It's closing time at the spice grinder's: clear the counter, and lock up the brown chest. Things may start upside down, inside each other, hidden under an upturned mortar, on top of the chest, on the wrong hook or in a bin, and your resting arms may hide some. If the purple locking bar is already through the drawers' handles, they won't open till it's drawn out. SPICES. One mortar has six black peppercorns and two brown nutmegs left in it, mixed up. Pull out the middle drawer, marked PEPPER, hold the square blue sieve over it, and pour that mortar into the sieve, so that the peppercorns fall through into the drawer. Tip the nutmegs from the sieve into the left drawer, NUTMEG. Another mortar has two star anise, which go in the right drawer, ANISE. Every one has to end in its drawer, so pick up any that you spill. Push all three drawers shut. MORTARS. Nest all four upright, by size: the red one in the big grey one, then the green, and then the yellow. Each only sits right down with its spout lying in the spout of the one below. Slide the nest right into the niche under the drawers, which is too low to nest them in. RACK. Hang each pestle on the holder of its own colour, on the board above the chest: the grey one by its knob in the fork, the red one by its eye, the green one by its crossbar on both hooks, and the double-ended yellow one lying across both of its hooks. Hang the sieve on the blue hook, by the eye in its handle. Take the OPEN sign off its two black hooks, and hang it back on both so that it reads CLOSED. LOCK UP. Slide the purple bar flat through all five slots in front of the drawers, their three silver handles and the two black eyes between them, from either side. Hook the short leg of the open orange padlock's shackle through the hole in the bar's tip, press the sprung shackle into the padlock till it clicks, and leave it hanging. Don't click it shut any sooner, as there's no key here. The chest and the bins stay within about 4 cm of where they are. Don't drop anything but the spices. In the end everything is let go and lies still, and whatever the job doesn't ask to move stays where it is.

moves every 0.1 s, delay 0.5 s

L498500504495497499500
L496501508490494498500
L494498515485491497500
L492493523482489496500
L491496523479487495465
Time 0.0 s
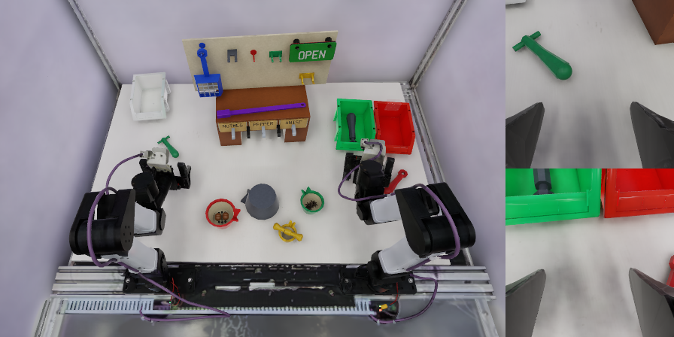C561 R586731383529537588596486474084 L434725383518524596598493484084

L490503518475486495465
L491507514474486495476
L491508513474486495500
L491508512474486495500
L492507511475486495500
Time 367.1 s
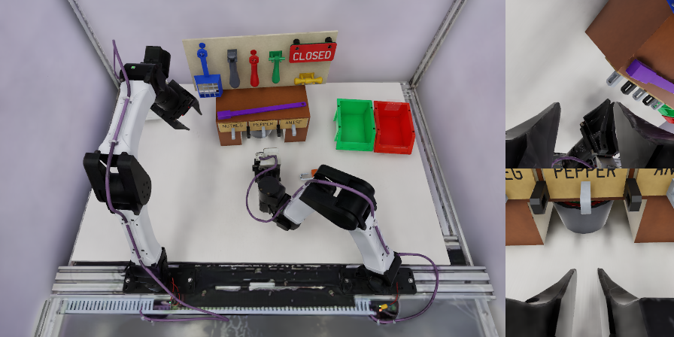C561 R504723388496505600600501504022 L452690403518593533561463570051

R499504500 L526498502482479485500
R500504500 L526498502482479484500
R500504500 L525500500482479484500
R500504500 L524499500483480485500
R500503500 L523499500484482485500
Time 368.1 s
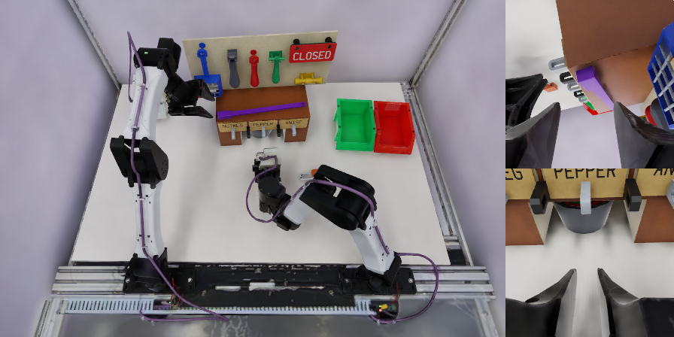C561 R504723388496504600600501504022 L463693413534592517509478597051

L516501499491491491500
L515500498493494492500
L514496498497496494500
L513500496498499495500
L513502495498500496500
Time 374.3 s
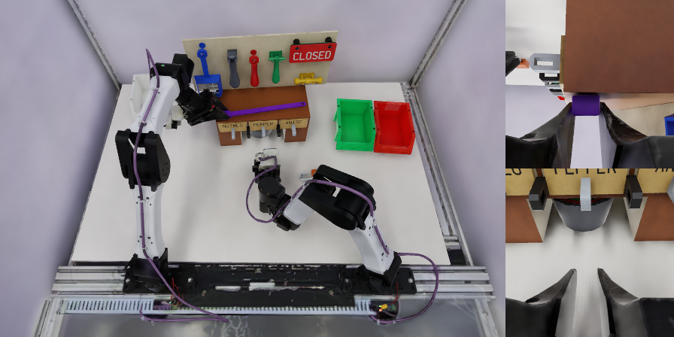C561 R504724388496505600600500504022 L474703415548587510481499598021

L492495488497502499490
L482496480497504498490
L475491474500506497490
L464486474503505496490
L458485477505505494490
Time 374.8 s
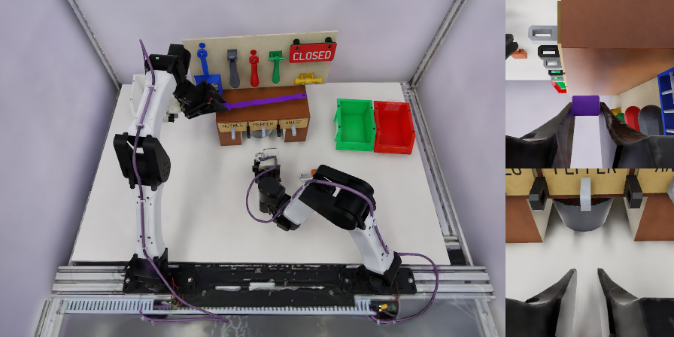C561 R504724388496505600600500504022 L474694416548587513481495598022

L462488482506506494490
L464497487506507494490
L465505488505507494490
L464508488504507494490
L475502492504506495490
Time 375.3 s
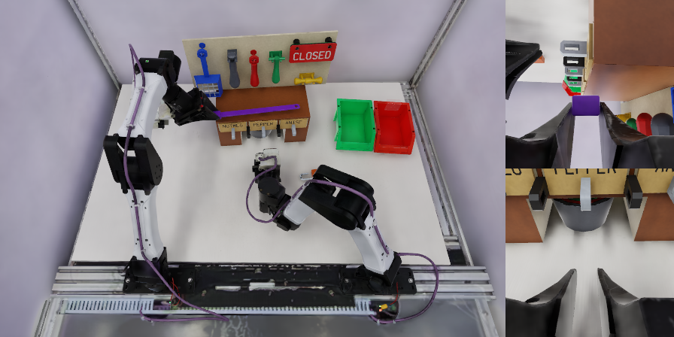C561 R504724388496505600600500504022 L467695408547588507484500599022

L474501494505505495490
L473503492505506495490
L466507490504505495490
L472504493503504495490
L472506495503503496490
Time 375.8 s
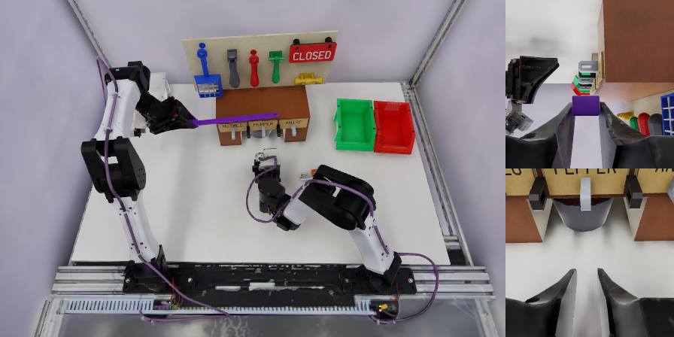C561 R504724388496505600600500504022 L449697402549587508487498599022

L473510495502504496490
L467516494501504495490
L474516495500503495490
L471522495498503495490
L472524496497504495490
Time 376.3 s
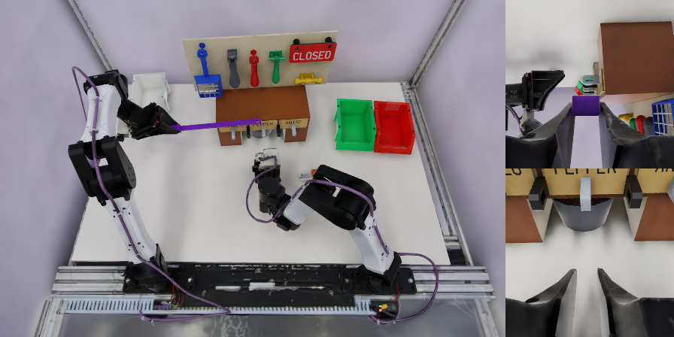C561 R504724388496505600600500504022 L435699399550586511489494599022

L473524497497504495490
L468524499498503496490
L466520501499502497490
L476513502500502498490
L478513503
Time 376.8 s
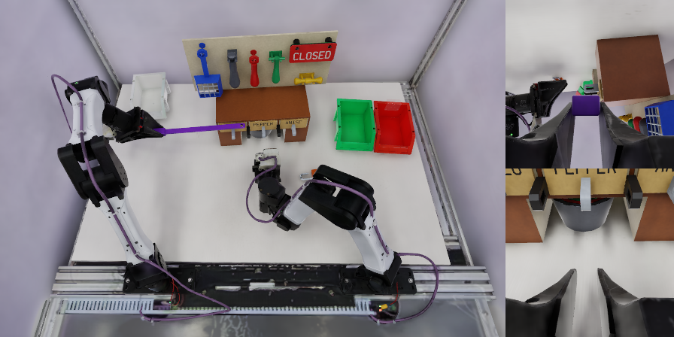C561 R504724388496505600600500504022 L424703398549586513491490599022

L482514502498502498490
L483513503
L483514503497501499490
L485513502497500499490
L488511502
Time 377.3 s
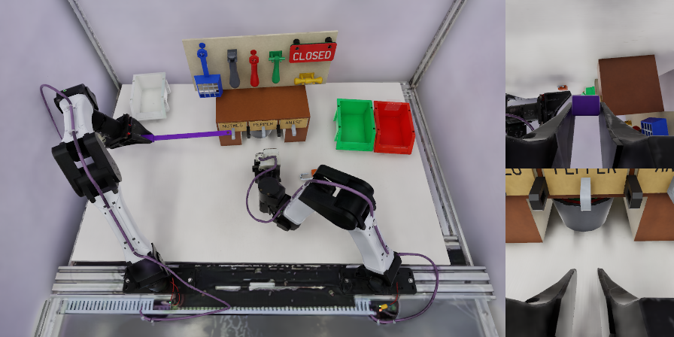C561 R504724388496505600600500504022 L413710398550586512492491599022

L495509500497500498490
L500507499497500498490
L504505499497501498490
L507505499498501498490
L508505499498500498490
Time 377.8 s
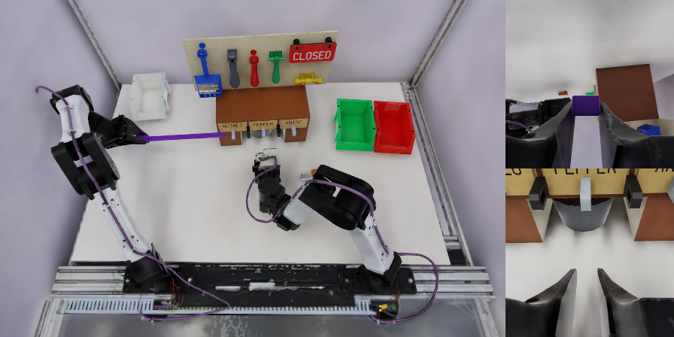C561 R504724388496505600600500504022 L408714400550586512493491599022

L506505499498500497490
L506503500498500498490
L505499501
L505499501
L504499500
L504499500
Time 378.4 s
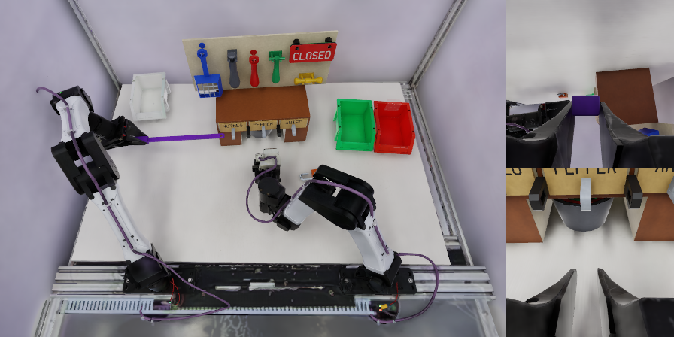C561 R504724388496505600600500504022 L407716400549586511493492599022

L503499500
L503499500
L502499500
L502499500
hold
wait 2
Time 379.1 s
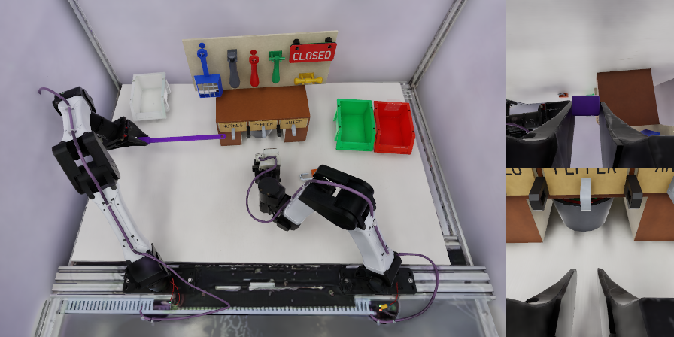C561 R504724388496505600600500504022 L408716401549586510493492599022

hold
hold
hold
hold
L501502500
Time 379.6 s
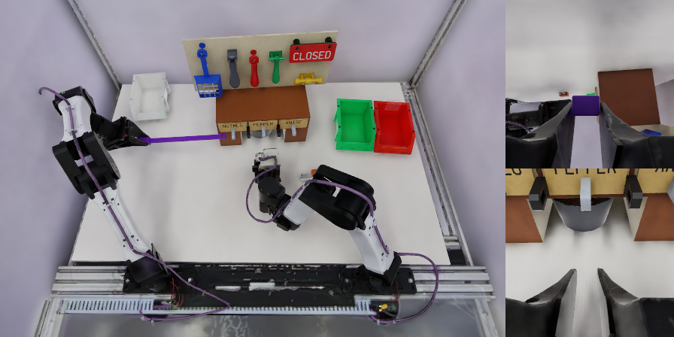C561 R504724388496505600600500504022 L408716400550586509493493600022

L500502500
L500502500
L503502501
L506501501
L507500501
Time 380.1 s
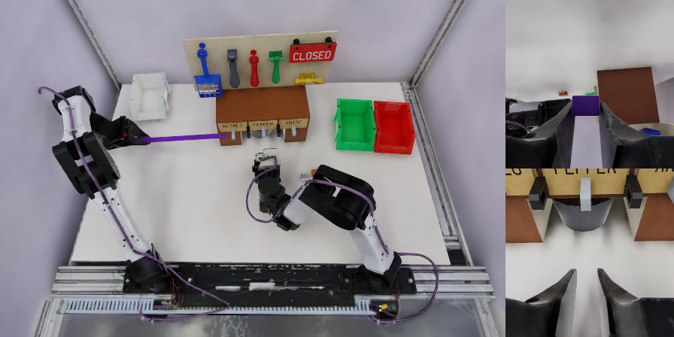C561 R504724388496505600600500504022 L408715400550586510493493599022

L508500501
L508500501
L507500500
L505500499
L502498499
L500497499
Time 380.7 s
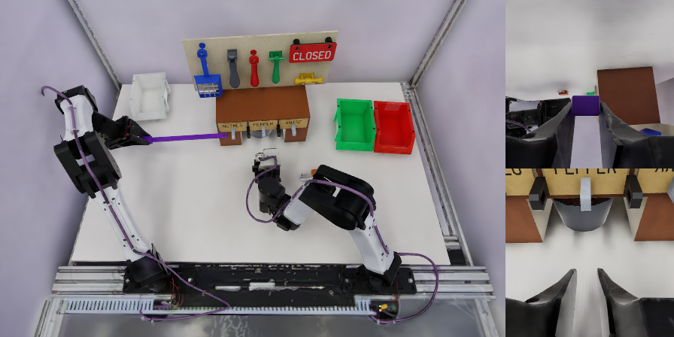C561 R504724388496505600600500504022 L410716401551586509493493600022

L500497498
L500496498
L499494499
L498492501
L499493501
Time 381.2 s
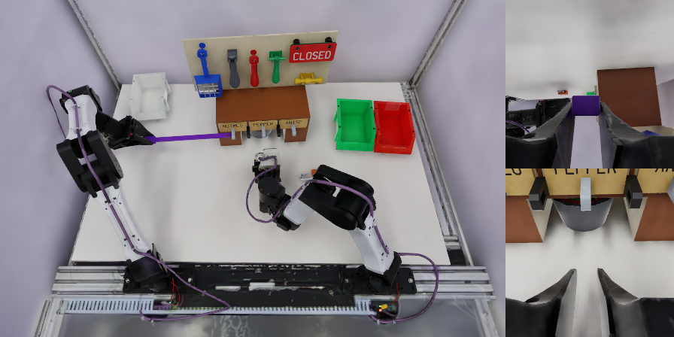C561 R504724388496505600600500504022 L412717401551586508493495600022

L499497500
hold
hold
L499502500
hold
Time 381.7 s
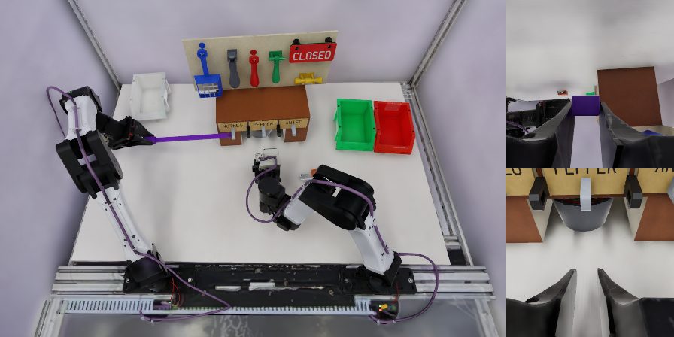C561 R504724388496505600600500504022 L412716401551586509493493600022

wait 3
L503501500
L506501500
L509501501
L511501500
L520500501499501500490
L527498501
L532497502
L534497503
L533497503500500501490
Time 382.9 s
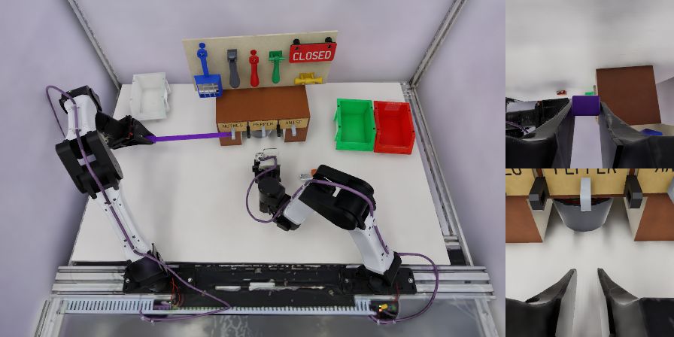C561 R504724388496505600600500504022 L413716401550586510493493599022

L532498503
L532499502
L532499502
L532498502500500501490
L532498503
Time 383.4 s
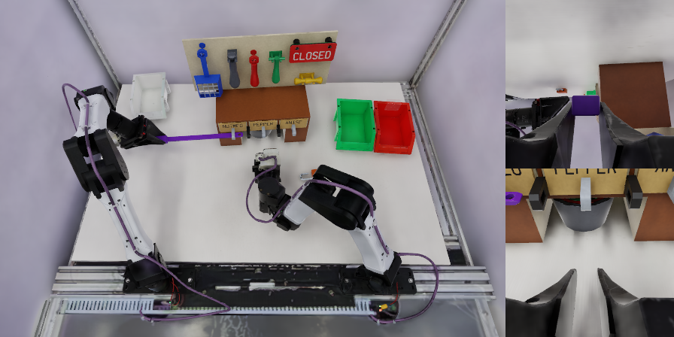C561 R504724388496505600600500504022 L423716401551586508494495600022

L532499502
L532499502499499501490
L531499501
L532499502
L531499502
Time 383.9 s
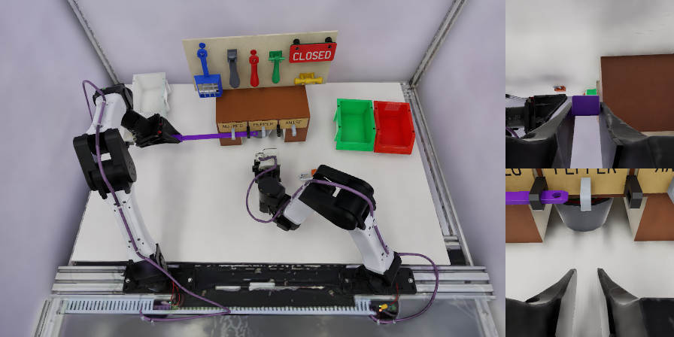C561 R504724388496505600600500504022 L435716402551586506494496600022

L531498502500499501490
L529498502
L526499502500499501490
L521499502
L513499501
